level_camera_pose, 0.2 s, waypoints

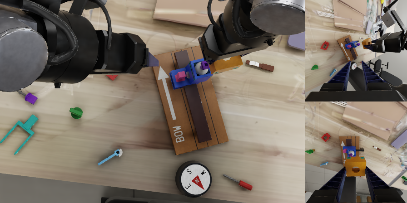R 212 647 194, 1 100 1, 97 -1 26, 54. L 56 581 161, 66 74 17, 75 -65 -12, 37. Camera 847, 12 98 16, 99 -12 0
R553662299501600501597499526054 L514645290566574517575435488037

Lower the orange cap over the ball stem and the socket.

R548664299501600500597499526014 L514645290565574517576436488037
